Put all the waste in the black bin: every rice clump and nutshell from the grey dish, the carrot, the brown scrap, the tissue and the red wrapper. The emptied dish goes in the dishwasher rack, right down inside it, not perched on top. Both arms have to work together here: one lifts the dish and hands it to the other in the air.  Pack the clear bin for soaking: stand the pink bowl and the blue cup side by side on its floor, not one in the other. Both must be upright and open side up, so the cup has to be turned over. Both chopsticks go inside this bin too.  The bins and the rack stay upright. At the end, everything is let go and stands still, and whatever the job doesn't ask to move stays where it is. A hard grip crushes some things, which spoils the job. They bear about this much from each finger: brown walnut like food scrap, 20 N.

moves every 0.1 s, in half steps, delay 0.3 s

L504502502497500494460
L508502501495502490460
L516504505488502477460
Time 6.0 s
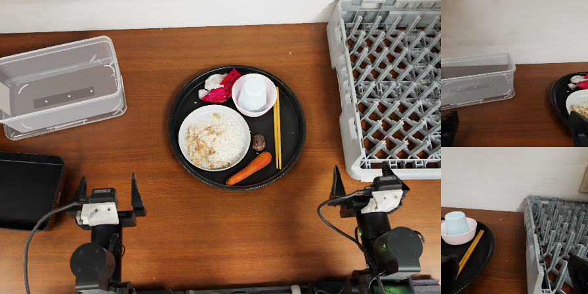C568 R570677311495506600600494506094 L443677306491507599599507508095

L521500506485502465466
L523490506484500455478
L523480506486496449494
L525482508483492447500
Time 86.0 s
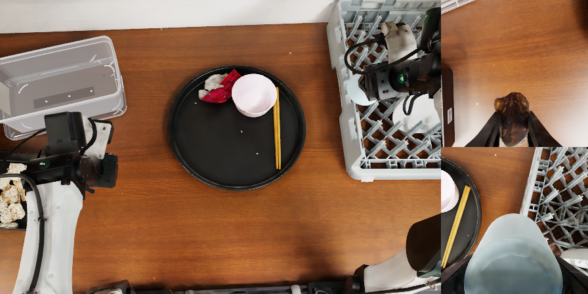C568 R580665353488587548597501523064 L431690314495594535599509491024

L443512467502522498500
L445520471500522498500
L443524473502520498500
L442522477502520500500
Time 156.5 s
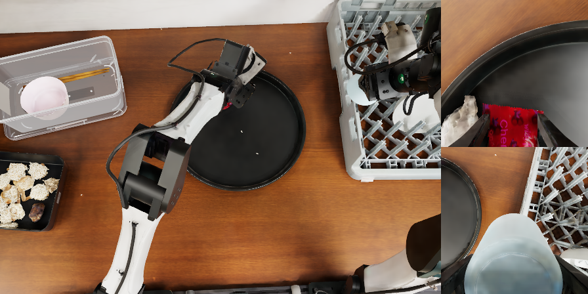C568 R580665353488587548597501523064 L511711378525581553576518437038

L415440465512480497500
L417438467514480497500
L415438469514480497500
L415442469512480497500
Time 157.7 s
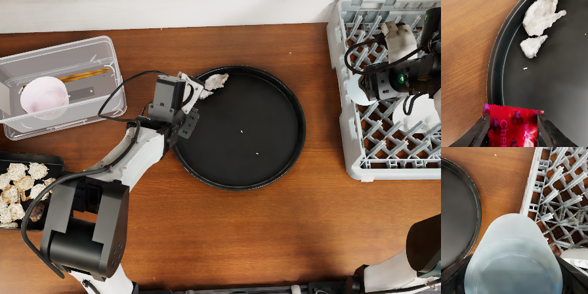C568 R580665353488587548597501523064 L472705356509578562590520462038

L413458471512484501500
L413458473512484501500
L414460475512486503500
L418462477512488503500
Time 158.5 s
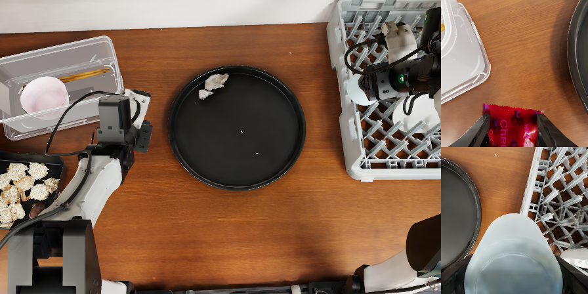C568 R580665353488587548597501523064 L444702346493576565596522484038

L422468479512492503500
L422468479512492503500
L424470479510492503500
L422470481510492503500
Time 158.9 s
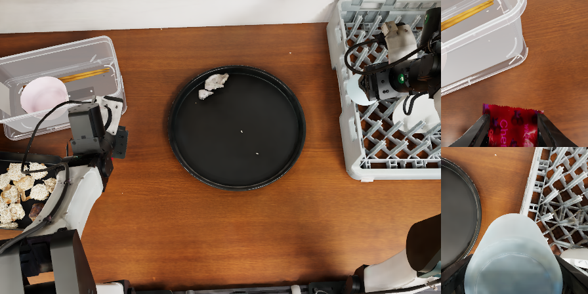C568 R580665353488587548597501523064 L427701341484574565597524496038

L422470483510494503500
L422470483510494505500
L422472483510494505500
L422474485510494505500
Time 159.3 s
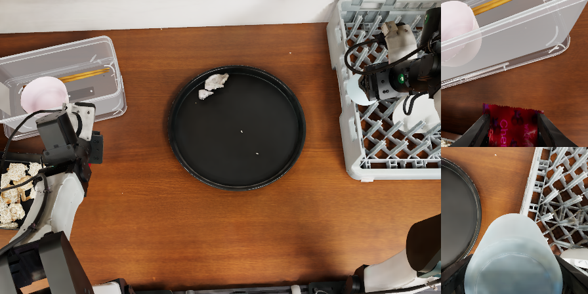C568 R580665353488587548597501523064 L415701338479574564597524505038

L423478487508492505500
L421482489506494505500
L417480493506494505500
L411470498511492507500
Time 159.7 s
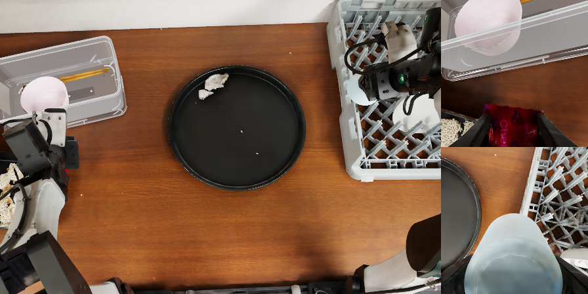C568 R580665353488587548597501523064 L401700333472572563596525515038

L410464502513492509500
L410468500511492507500
L410470500509494507500
L408470500509494507500
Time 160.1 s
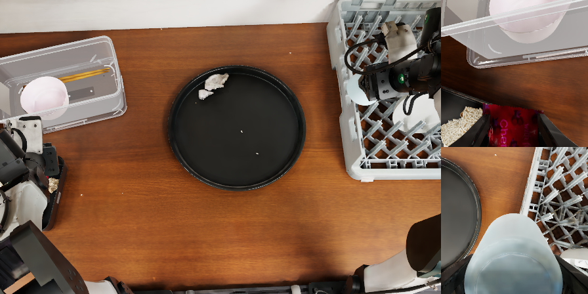C568 R580665353488587548597501523064 L388701330465572561594525524038

L410470500509494509500
L407472498509498509500
L407472498509502507500
L407472498509504507500
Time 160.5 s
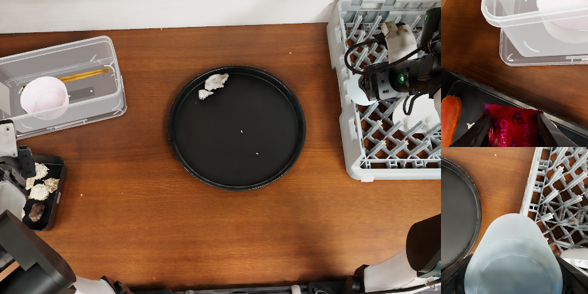C568 R580665353488587548597501523064 L373702327460571558591526532038

L416478499506506505500
L428490500504508504500
L450508502502510500500
L470518505500510500500
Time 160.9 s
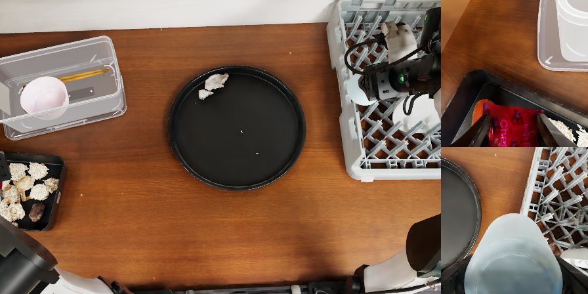C568 R580665353488587548597501523064 L359703325457570557590526536038

L485518507500510498500
L487500509502510502500
L485490509504508504500
L485488509504506504500
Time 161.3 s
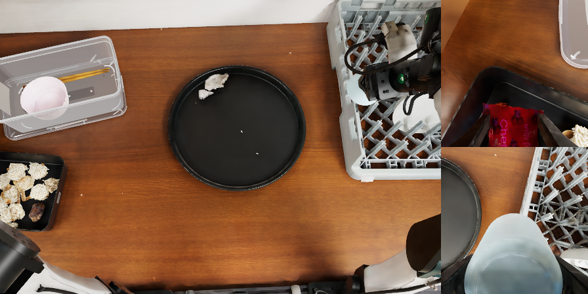C568 R580665353488587548597501523064 L354710324460573555591524534038

L485490509504506504500
L485490509504506504500
L483490510504506504500
L485496507502506504500
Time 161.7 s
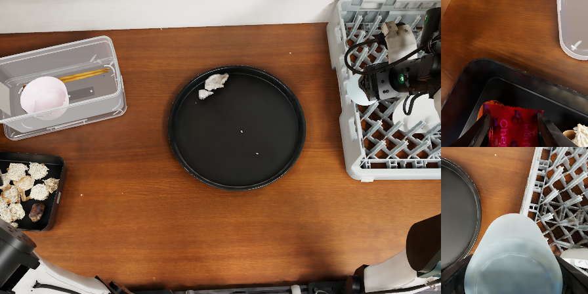C568 R580665353488587548597501523064 L354713324462574555592523533038

L487502507
L488502505
L490502503
L492502503
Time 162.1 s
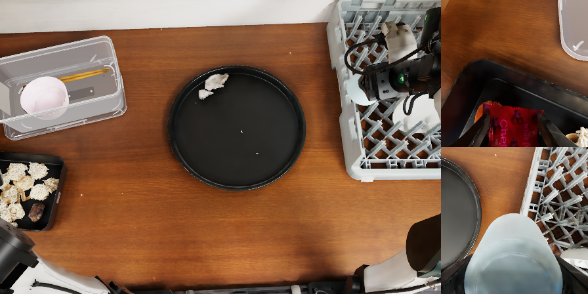C568 R580665353488587548597501523064 L353713325462574555592523533038

L492502503
L492502501
L492502501
L494502501
L494502499
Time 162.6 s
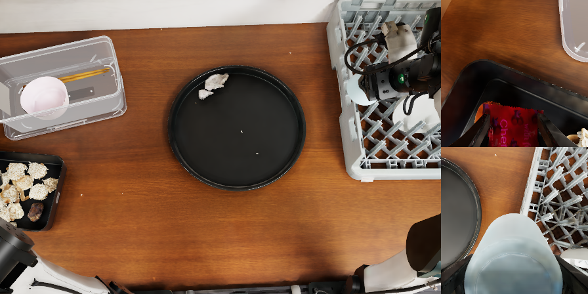C568 R580665353488587548597501523064 L353713325461573556592524532038

L494502499
L494502499500502498516
L494502499500502498516
L494498499502502500509
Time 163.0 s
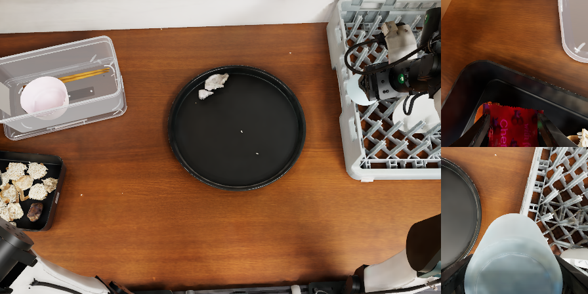C568 R580665353488587548597501523064 L353713325462573556592524532038

L494496497
L494496497
L494496497
L494486497
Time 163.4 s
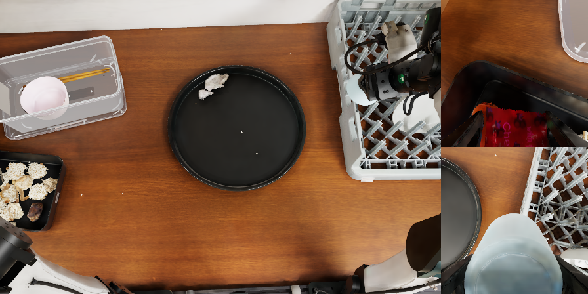C568 R580665353488587548597501523064 L353714326462573556592524531053

L494478497502500502500
L494452497506500505500
L494428497509500509500
L502406498511502511500
L508388499513504515500
L532398501513508511500
L558424501508512505500
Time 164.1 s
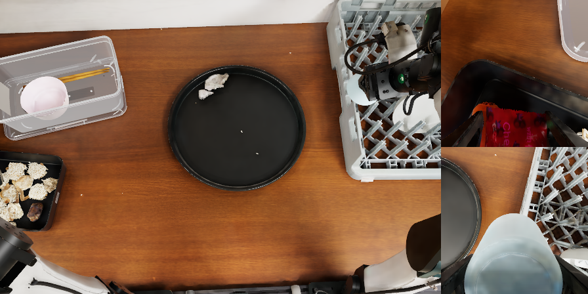C568 R580665353488587548597501523064 L353712325462573556592524531053

L583452505504516498500
L595464512504520496500
L600462515504522496500
L600460515504522496500
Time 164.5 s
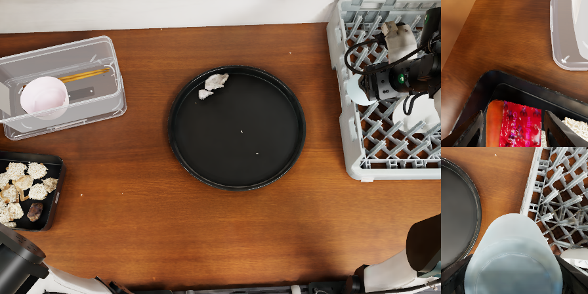C568 R580665353488587548597501523064 L358703324461571559592525530053

L598460516504522496500
L598464518504522496500
L598468518504520496500
L598468518504520496500
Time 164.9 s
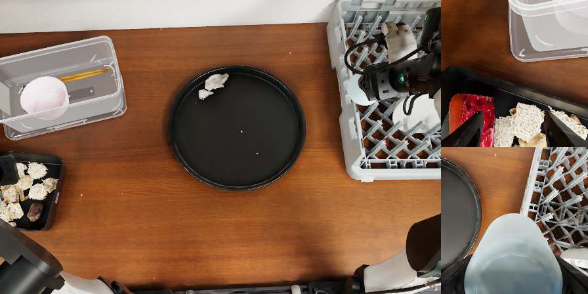C568 R580665353488587548597501523064 L373702325471574560596521520053

L598468518503518494500
L596470518501516494500
L594472520501516494500
L592474518501514494500
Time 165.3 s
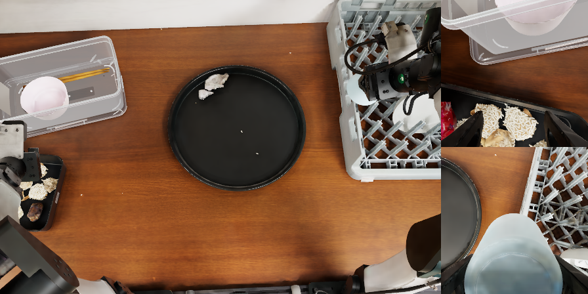C568 R580665353488587548597500523064 L388701328480577561598518509053

L588476516499514494500
L588478516500512496500
L584478519500512496500
L584478521498510496500
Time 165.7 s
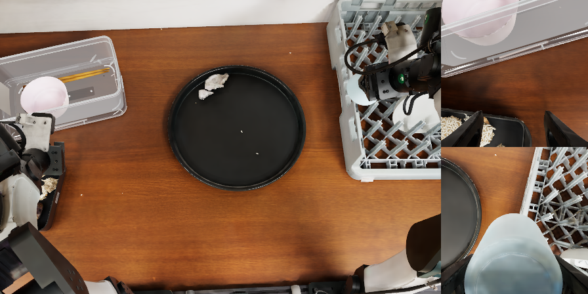C568 R580665353488587548597500523064 L404701332491579560599513498053

L582478521498510496500
L579472527500510498500
L575470534500510498500
L572468542500510498500
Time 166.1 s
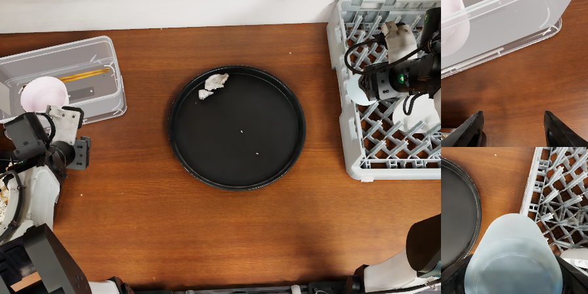C568 R580665353488587548597500523064 L419702335500582557599509487053

L572472544500510498500
L572480542498510498500
L572482542498510498500
L570480544498510498500
